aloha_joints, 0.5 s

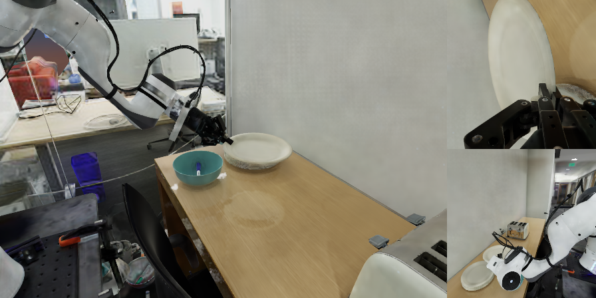R joints 74 57 -42 -100 -41 137 35, 634 257 129, 60 -64 -48, -32 35 -88, 7. Camera 266 -456 514, 39 80 -46, 90 -44 -1
[1.288, 1.002, -0.741, -1.739, -0.709, 2.391, 0.607, 0.08]

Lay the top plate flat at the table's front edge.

[1.312, 0.896, -0.783, -1.942, -0.720, 2.407, 0.670, 0.00]
